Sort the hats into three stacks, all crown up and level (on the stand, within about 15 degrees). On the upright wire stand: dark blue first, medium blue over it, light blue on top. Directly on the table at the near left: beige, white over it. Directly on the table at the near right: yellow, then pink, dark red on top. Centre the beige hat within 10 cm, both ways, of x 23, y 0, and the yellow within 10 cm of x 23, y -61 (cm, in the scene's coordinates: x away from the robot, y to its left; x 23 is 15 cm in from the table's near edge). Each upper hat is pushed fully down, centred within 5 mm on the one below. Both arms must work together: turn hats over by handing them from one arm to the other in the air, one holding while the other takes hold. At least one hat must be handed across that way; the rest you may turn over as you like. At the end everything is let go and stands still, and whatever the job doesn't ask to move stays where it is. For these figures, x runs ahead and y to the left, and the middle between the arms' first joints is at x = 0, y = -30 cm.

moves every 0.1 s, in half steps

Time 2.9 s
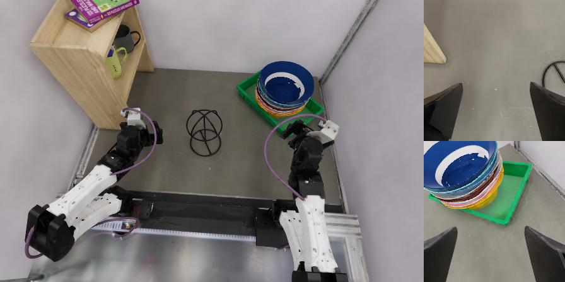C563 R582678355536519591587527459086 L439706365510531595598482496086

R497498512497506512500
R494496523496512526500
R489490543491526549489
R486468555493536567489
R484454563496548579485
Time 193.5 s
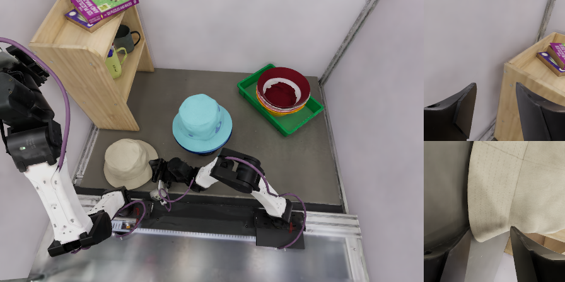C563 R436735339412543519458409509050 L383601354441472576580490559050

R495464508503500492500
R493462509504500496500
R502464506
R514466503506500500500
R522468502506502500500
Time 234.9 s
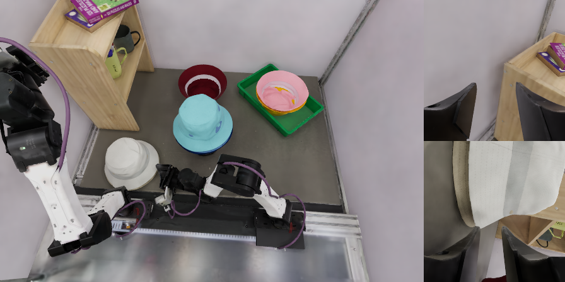C563 R442729334408526529474404505027 L383601354441472576580490559050

R500506498
R500504498
R500504498
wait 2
R496478498488506499500
R492454499474512500500
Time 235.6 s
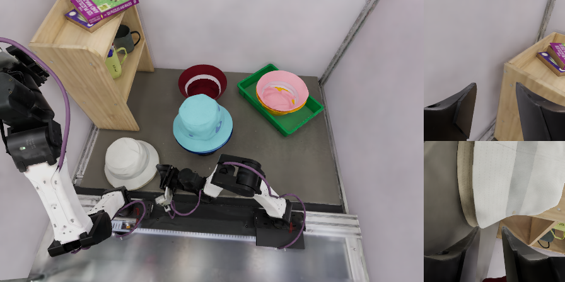C563 R443730334409529529472404507027 L383601354441472576580490559050

R486406499452524501489
R476356502434534509489
R468332498420542510484
R472342498410544504491
R466402506415540494492
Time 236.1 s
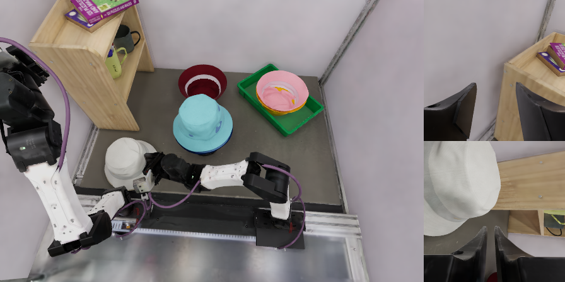C563 R435696335410530533486410542008 L383601354441472576580490559050

R457458513423534485500
R439516522444524480500
R422554530460516479500
R416578536474510478500
R412570538483508481500
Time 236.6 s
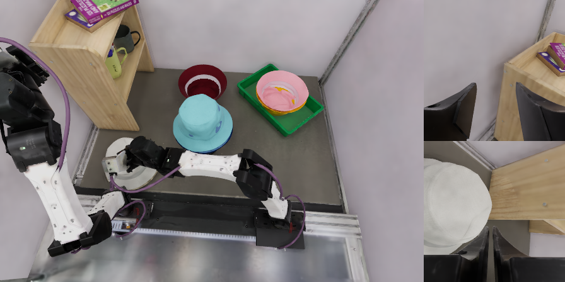C563 R419691339415542532487424564004 L383601354441472576580490559050

R432546529489506489496
R452528527494506496500
R483532517494506496500
R495536514494506498500
R503542510494506500500
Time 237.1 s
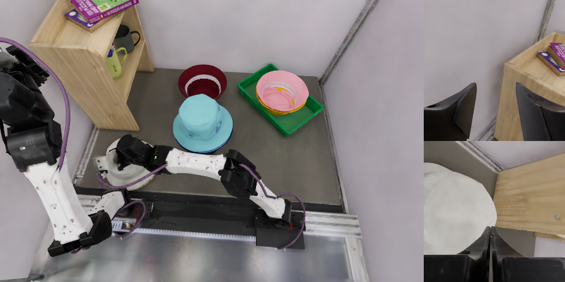C563 R412695342417546532485426565000 L383601354441472576580490559050

R507548508496506500500
R508556505496506500500
R509546507496504502500
R505530510499504508500
R505524510499506510500
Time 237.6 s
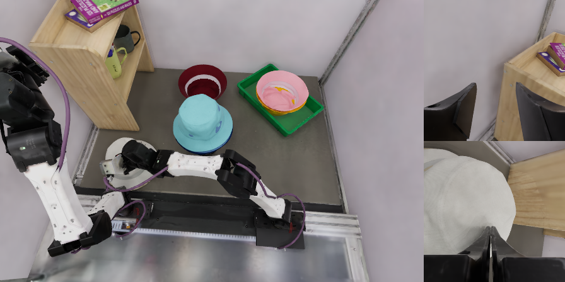C563 R415705341419549532482427566000 L383601354441472576580490559050

R503510508499504510500
R503510508498504506500
R505510508496504502500
R505510508496504502500
R505510508496504502500
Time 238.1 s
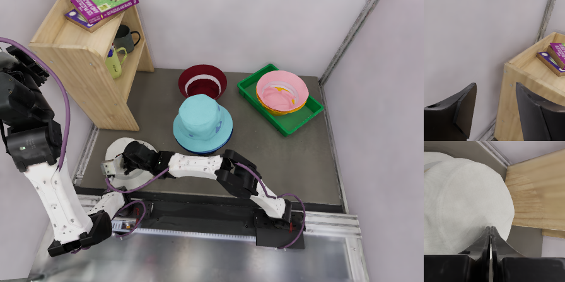C563 R414705341417546533485426566000 L383601354441472576580490559050

R505510508496504502500
R504510506
R506510506
R506510506
R506510504
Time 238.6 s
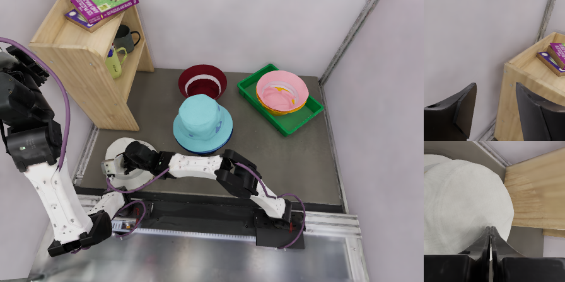C563 R414705342417544533487426567000 L383601354441472576580490559050

R506508504
R506510504
R506508504
R506508504
R504508502
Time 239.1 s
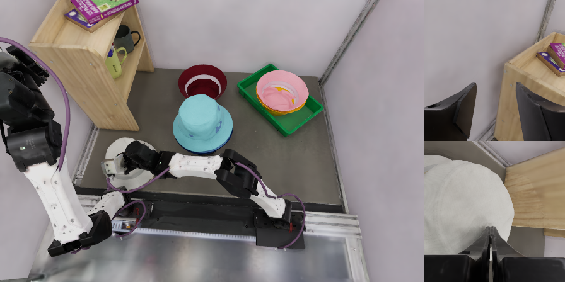C563 R414705342416544532487427567000 L383601354441472576580490559050

R504508502
R504508502
R504508502
R504508502
R504508502
R504508502
R504508502
R504508502
R504508502
R504486500
R504464500
R531448490510496497514
R557432480520492499508
R600436463536486503518
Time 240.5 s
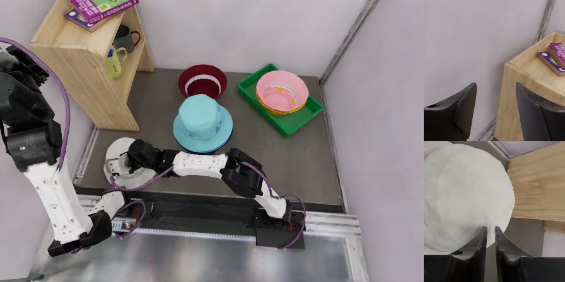C563 R422705342420550533482427566010 L383601354441472576580490559050

R623446447549478507509
R624444441561472516520
R604416444570466531513
R581388452571466541519
R567376455572466547511
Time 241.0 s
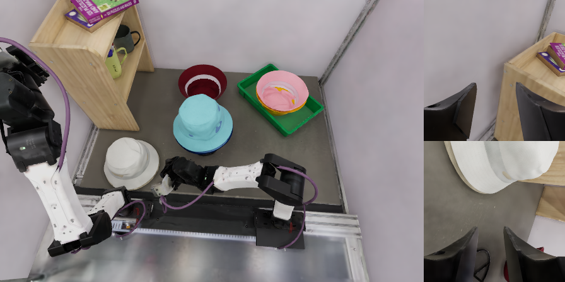C563 R458715332422553533464418544036 L383601354441472576580490559050

R536372465561470546511
R514380471551474542505
R482388479539478539500
R469398484529482538500
R463408485521484535500
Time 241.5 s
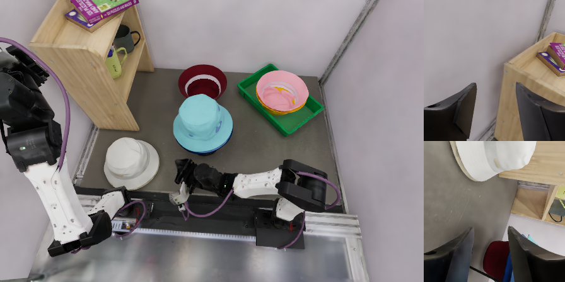C563 R466710330416542535466410525043 L383601354441472576580490559050

R463414485516486533500
R465420484514488531500
R465422484514488529500
R469426486512490527500
R475434492510492525500
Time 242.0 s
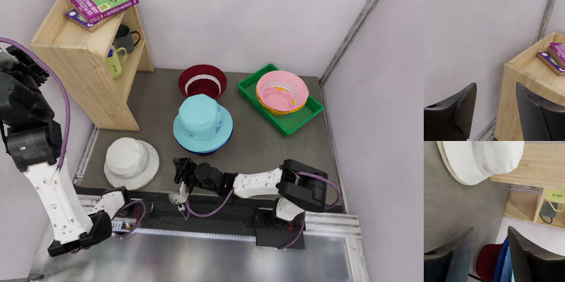C563 R464706329413536534470407521043 L383601354441472576580490559050

R479444493508494522500
R482458495505496518500
R488472497503498512500
R492482501502500506500
R496492502
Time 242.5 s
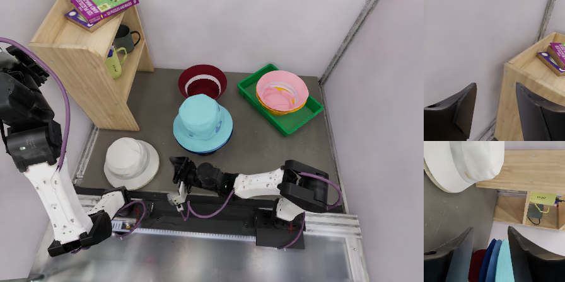C563 R462700328409528532477404518043 L383601354441472576580490559050

R498498502
R498498502
R498498502
R498498504
R498498504
R500502504
R502504502
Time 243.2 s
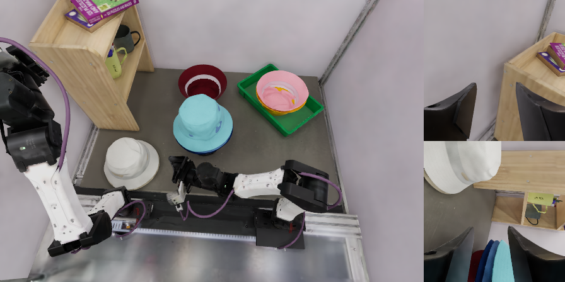C563 R461699328409527532478404517043 L383601354441472576580490559050

R502508502
R502508502
R526498502492508503500
R552488502484514507500
R602468501471528516500
R646460500457538521500
R677464502448546524500
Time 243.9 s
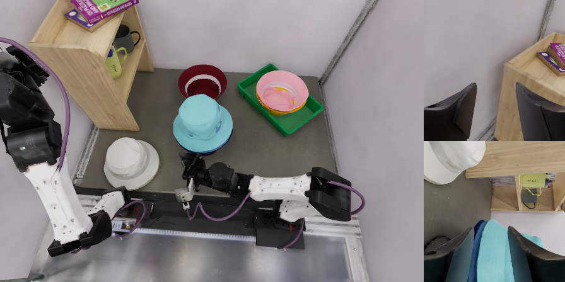C563 R474687328410518539492404526043 L383601354441472576580490559050

R687474505440550524500
R689498509433552521500
R689522513427554515500
R678542521421556518500
R666540524420556526500
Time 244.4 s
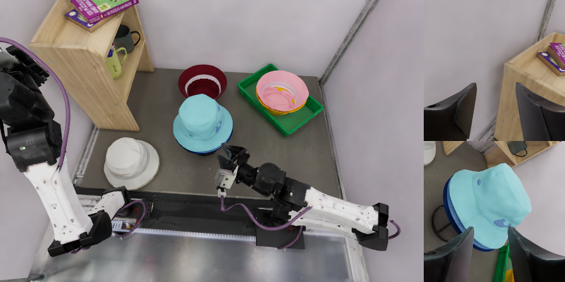C563 R508671329421509560529419551043 L383601354441472576580490559050

R643528532422556538500
R623528533425554547500
R595530533430550557500
R570528531434544565500
R552520530441540572500
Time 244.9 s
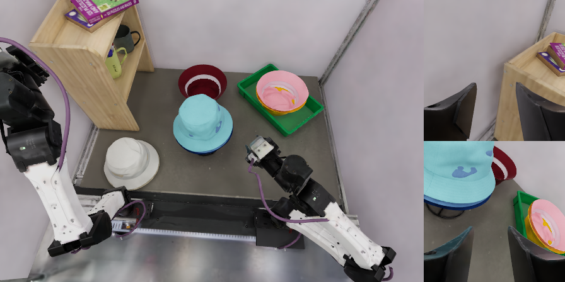C563 R533670338446513583572456553043 L383601354441472576580490559050

R547510535445540578500
R543504537450540580500
R539506541450540582500
R537508543450540582500
R539508543450542584500
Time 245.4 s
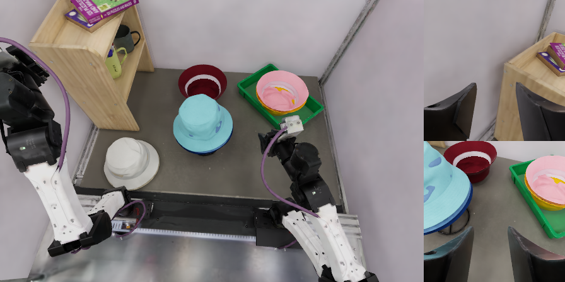C563 R547668347470516594595506529043 L383601354441472576580490559050

R541506545452544584500
R543506545452544586500
R543508547454546585500
R545512547454548585500
R542522553456550585500
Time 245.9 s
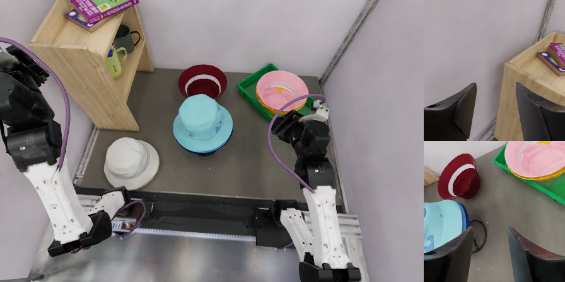C563 R559665358491531595585552491043 L383601354441472576580490559050

R542530557456552585500
R541546567460558585500
R539556573462562583500
R538568584464566581500
R544572589465574577500
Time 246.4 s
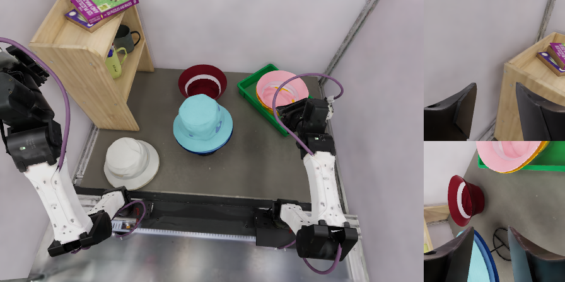C563 R566674372503553585545575452043 L383601354441472576580490559050

R551574597469578574500
R551582601469582570500
R548586589470570556500
R544588579471558544500
R536590560472540528500
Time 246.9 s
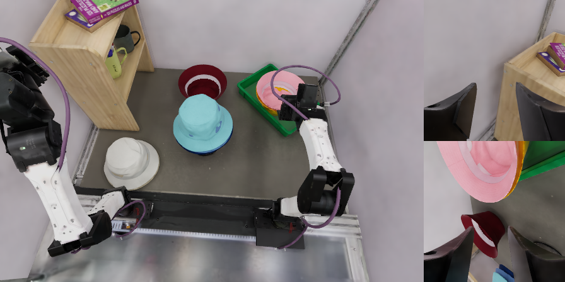C563 R572690391511571570496571429043 L383601354441472576580490559050

R534594550471526518500
R527586536475518510500
R524578528476512506500
R521566519480510505500
R521556517482508503500
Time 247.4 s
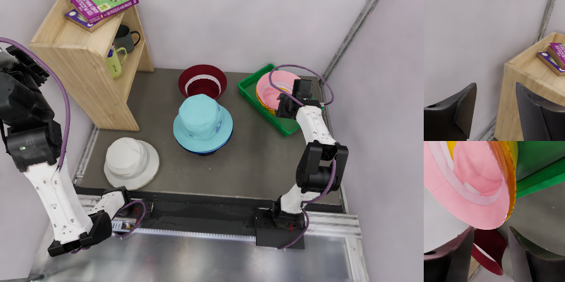C563 R575702399511579560488561422043 L383601354441472576580490559050

R519544507486508503500
R516534499488508503500
R514526493490508503500
R513522491490508501500
R513522491490506501500
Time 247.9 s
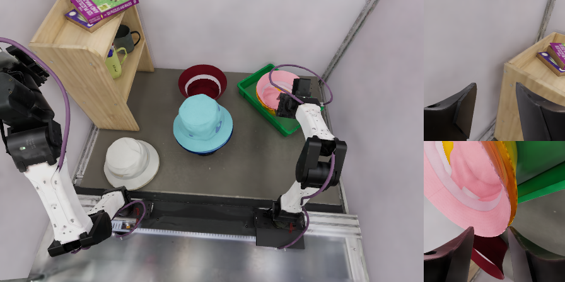C563 R575704401511580559487560421043 L383601354441472576580490559050

R513522491490506501500
R511522491492506501500
R509518491494504500500
R504510496
R502506496
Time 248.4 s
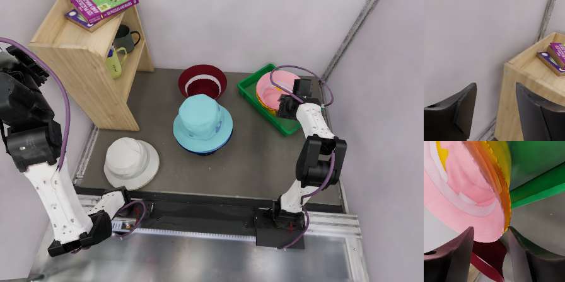C563 R577706400512582556485557420043 L383601354441472576580490559050

R500506496
R500506496
R500506498
R500506498
R498506498
R498504498
R498504498
R498504498
R498506498
R500506498
R500508498496500500500
R500506498498500500465
R500504500498500500465
R500498500500500500474
hold
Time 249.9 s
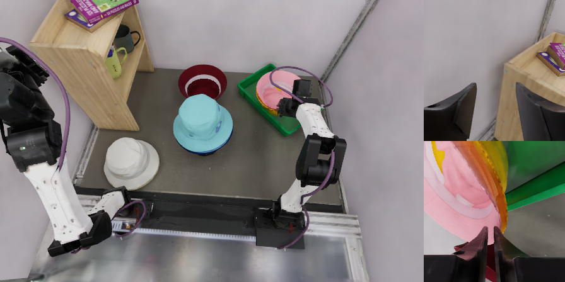C563 R577708400512583555485556419007 L383601354441472576580490559050

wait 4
R500504504
R503508508
R503514512
R503516514
R503514516
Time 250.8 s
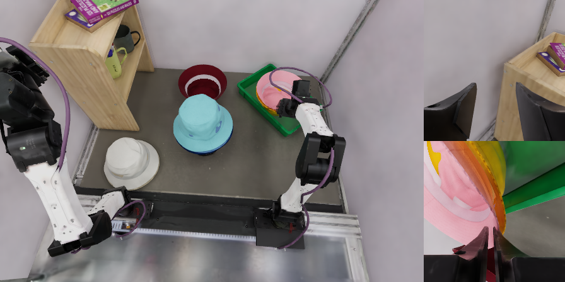C563 R577710400512583554485555418006 L383601354441472576580490559050

R503510516
R503510516
R503508512
R503504510
R503502508
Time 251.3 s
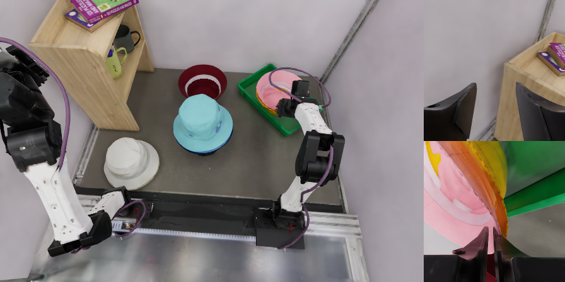C563 R577711401512583554485556418006 L383601354441472576580490559050

R502502506
R502500506502500500494
R502500506502500500494
R502500506
R502500506
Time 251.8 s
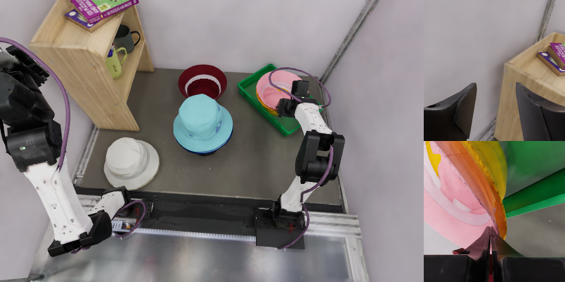C563 R577711402512583554485556418000 L383601354441472576580490559050

R502500506
R502500506
R502500506
R502500506
R502500506
R502500504
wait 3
R500478498
R498456494
